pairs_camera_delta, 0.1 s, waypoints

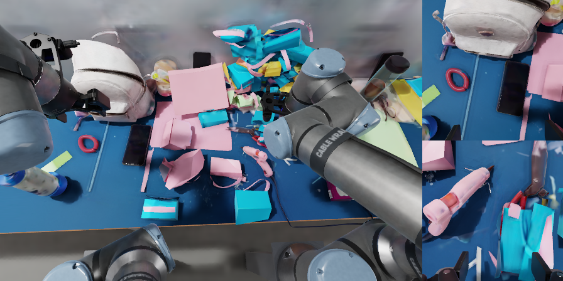R 225 -15 734, -4 47 88, 14 -87 48, 69. L -303 -60 534, -7 20 98, 98 -16 11, 88. Camera 743, 3 -44 -90

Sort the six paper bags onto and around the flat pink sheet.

R: position x=+6 y=+3 z=+6 rotation rx=+0.0 ry=+0.4 rz=-0.1 grip=+1 | L: position x=+0 y=+0 z=+1 rotation rx=-0.3 ry=+0.0 rz=+0.0 grip=+1
